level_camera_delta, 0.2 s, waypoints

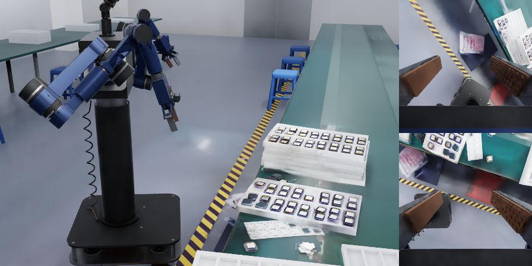R -83 498 1432, 29 96 5, 1 5 -100, 75. L -136 505 2485, 50 87 3, 55 -30 -78, 75. Base. Camera 880, 0 34 94, 100 0 0

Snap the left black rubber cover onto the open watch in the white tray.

R500500500 L500500500500500500500 B509498512
